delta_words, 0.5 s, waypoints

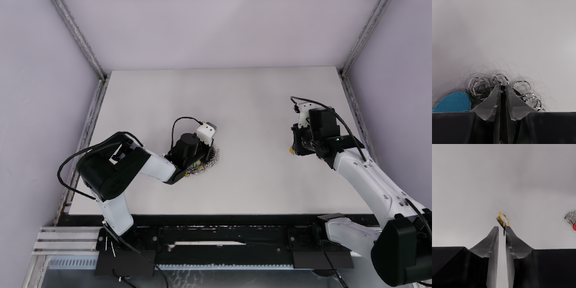R 254 725 399, -14 77 62, 98 0 21, 3. L -45 820 453, 53 44 72, 80 1 -60, 3. Camera 853, -3 87 49, 100 3 0

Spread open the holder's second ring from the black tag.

R right 0 close 3 L right 7 down 3 away 2 tipright 1 close 3
